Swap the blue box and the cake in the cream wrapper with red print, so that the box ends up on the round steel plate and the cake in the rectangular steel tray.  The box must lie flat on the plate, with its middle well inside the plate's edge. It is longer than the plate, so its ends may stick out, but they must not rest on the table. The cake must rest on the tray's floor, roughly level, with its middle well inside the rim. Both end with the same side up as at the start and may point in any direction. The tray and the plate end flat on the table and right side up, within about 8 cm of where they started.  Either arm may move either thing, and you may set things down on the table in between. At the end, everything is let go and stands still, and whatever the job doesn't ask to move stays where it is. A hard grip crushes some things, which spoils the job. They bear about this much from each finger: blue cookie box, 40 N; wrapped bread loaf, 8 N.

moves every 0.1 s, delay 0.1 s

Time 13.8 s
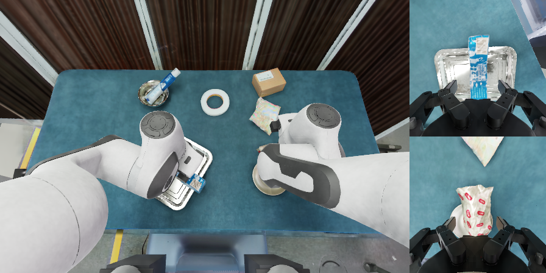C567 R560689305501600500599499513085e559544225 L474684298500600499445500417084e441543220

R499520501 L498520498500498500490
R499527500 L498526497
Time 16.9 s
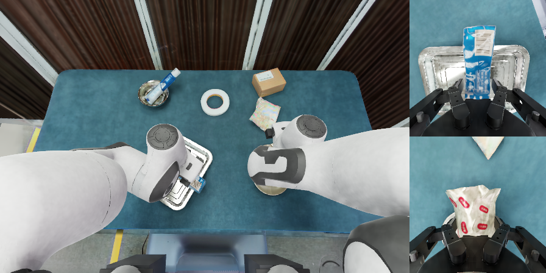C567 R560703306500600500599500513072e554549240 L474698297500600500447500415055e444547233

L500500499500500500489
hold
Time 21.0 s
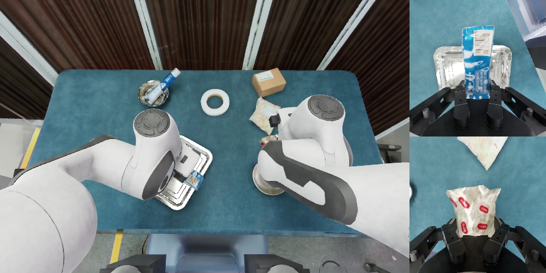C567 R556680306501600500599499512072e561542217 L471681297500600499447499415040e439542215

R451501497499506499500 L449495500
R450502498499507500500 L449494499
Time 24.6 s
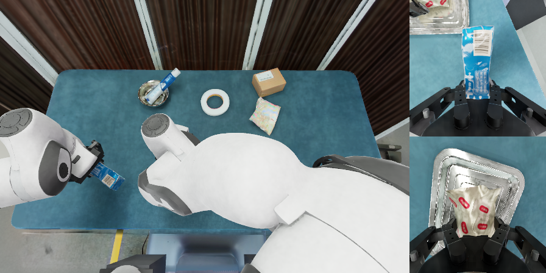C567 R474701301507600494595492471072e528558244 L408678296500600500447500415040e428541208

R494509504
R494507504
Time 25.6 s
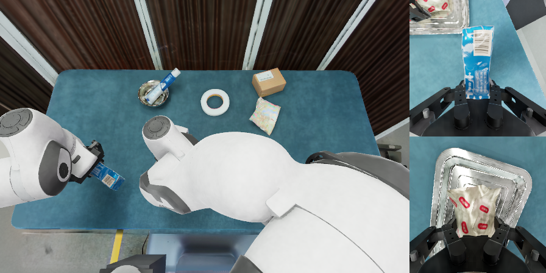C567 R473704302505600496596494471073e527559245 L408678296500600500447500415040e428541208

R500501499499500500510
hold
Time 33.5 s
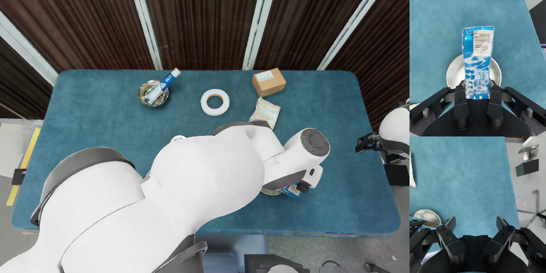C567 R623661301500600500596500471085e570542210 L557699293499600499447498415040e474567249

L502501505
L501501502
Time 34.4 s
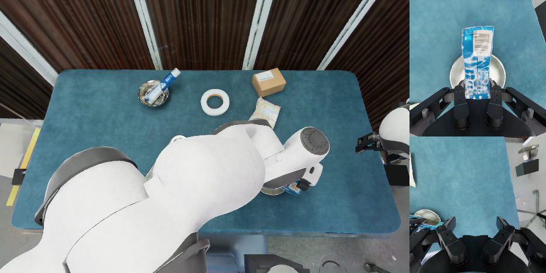C567 R623661301500600500596500471085e570542210 L558699295500600500447500415047e474567249

L499500500500500500521
L499500499500500500512
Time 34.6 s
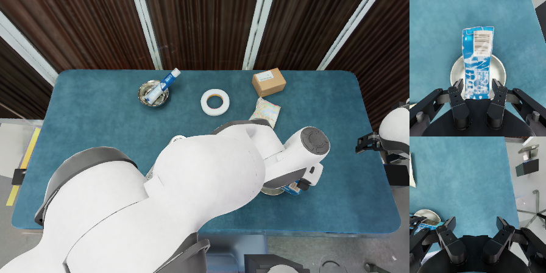C567 R623661301500600500596500471085e570542210 L558699295500600500447500415064e474567249

hold
hold
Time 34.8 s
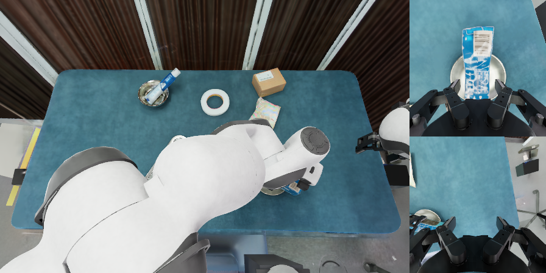C567 R623661301500600500596500471085e570542210 L558699295500600500447500415072e474567249

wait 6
L499493499
L499485499
L499468499
L498453499
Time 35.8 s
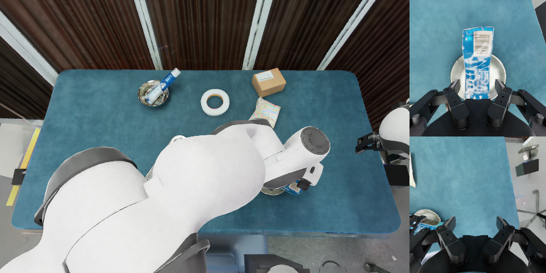C567 R623661301500600500596500471085e570542210 L558698295500600500447500415072e474567249

L495444492
L492442483
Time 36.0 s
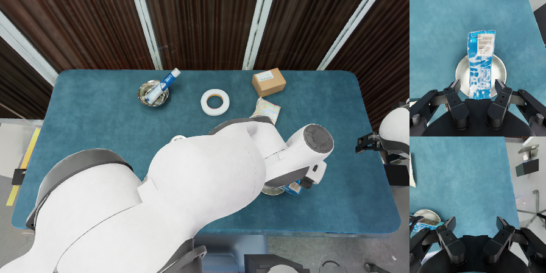C567 R623661301500600500596500471085e570542210 L559693296501600502447502415072e473565247

L487447473497501502500
L483453466496501502500
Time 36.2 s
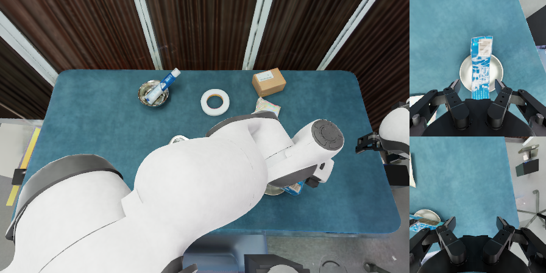C567 R623661301500600500596500471085e570542210 L560685295501600503448503415072e471561244

L480459460496501502500
L478462458496500502500
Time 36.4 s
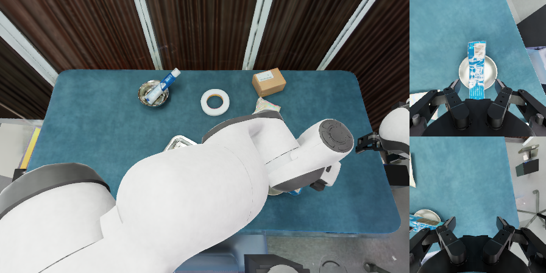C567 R623661301500600500596500471085e570542210 L559679292501600503447503415072e468558240

L477464457496500502500
L477464457497500502500
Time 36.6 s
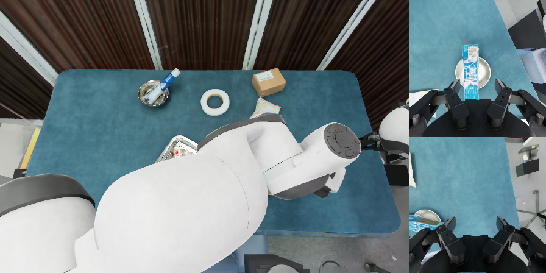C567 R623661301500600500596500471085e570542210 L558674287501600503447503415072e466554236

L477464458497500501500
L477464458497500501500
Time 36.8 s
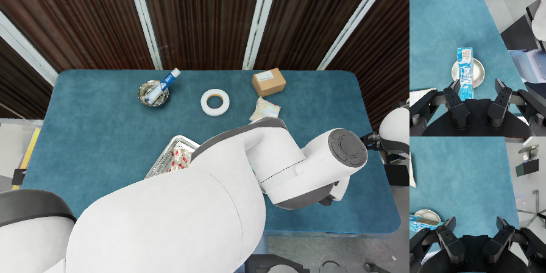C567 R623661301500600500596500471085e570542210 L557670281501600502447503415072e463551231

L478467462497500502500
L479471465497500502500
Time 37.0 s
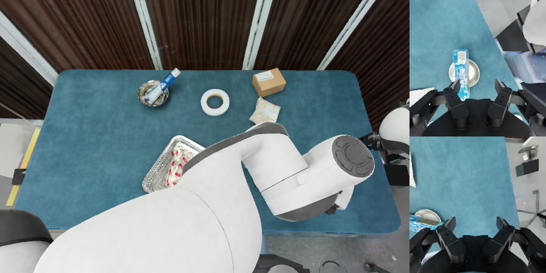C567 R623661301500600500596500471085e570542210 L555665276502600502447503415072e460549227

L482479475497501502500
L485487483497501502500
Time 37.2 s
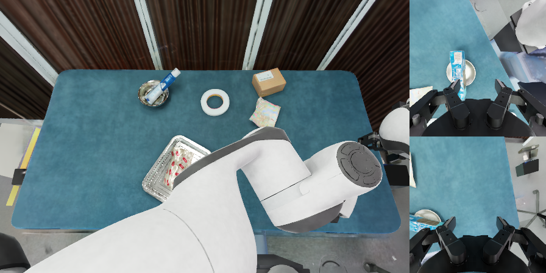C567 R623661301500600500596500471085e570542210 L554661273501600502447503415072e457547223

L488493489497501502500
L491497491497500502500
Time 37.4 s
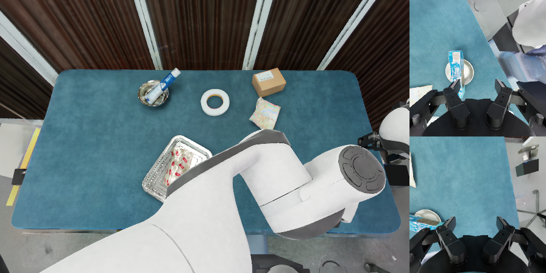C567 R623661301500600500596500471085e570542210 L552660271501600503447503415072e456546221

L492497491497500501500
L493497492497500501500
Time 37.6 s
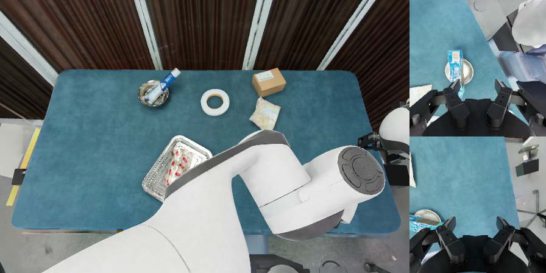C567 R623661301500600500596500471085e570542210 L552660271501600502447503415072e456546220

L494496493
L495496496
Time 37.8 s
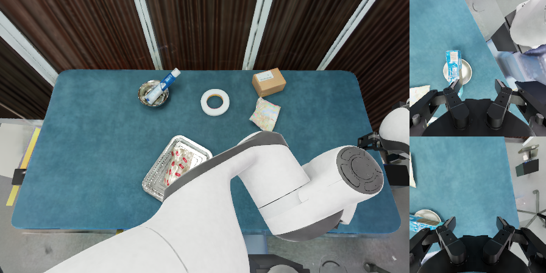C567 R623661301500600500596500471085e570542210 L551660270501600501447501415072e455546220

L497497498
L499499499
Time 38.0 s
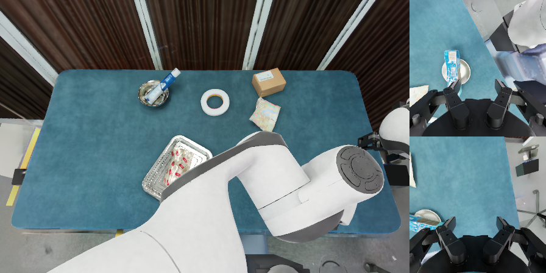C567 R623661301500600500596500471085e570542210 L551659269500600500447500415072e455545219

L500500500
hold
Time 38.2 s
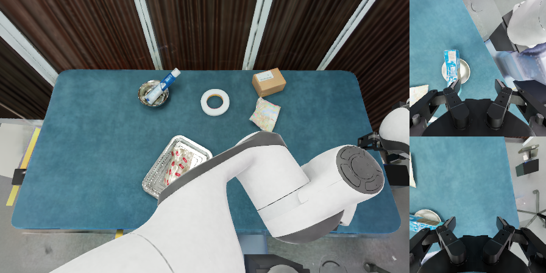C567 R623661301500600500596500471085e570542210 L550659269500600500447500415072e454545219

hold
hold
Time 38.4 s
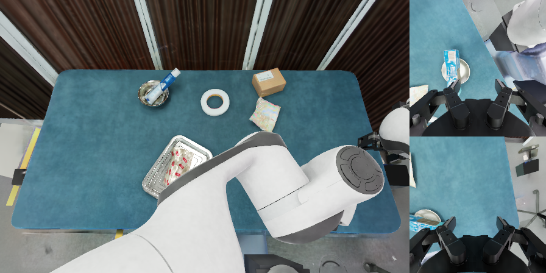C567 R623661301500600500596500471085e570542210 L550659269500600500447500415072e454545219

hold
hold
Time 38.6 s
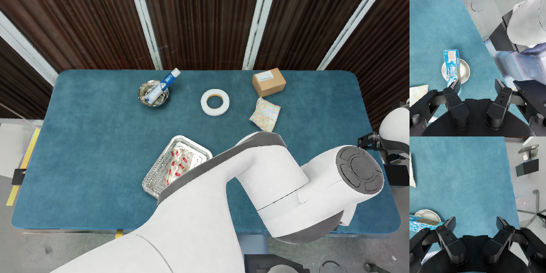C567 R623661301500600500596500471085e570542210 L550659269500600500447500415072e454545219

hold
hold
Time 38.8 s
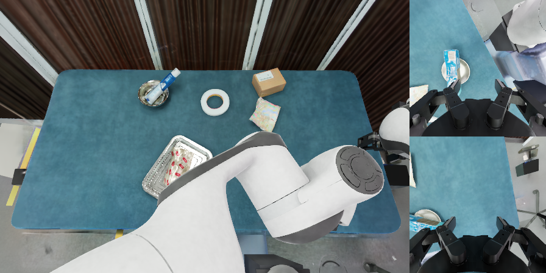C567 R623661301500600500596500471085e570542210 L550659269500600500447500415072e454545219

hold
hold
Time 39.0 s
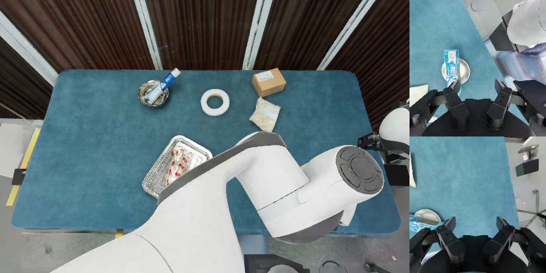C567 R623661301500600500596500471085e570542210 L550659269500600500447500415072e454545219

hold
hold
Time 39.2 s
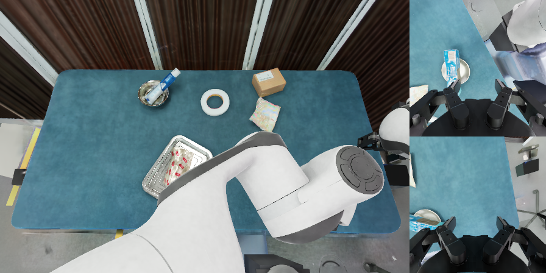C567 R623661301500600500596500471085e570542210 L550659269500600500447500415072e454545219

hold
hold
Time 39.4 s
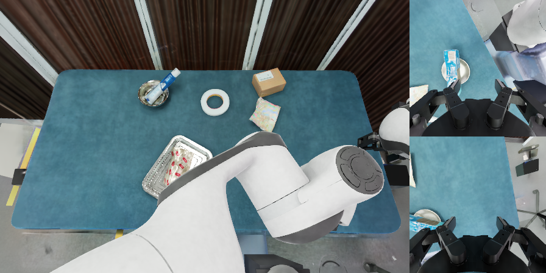C567 R623661301500600500596500471085e570542210 L550659269500600500447500415072e454545219

done
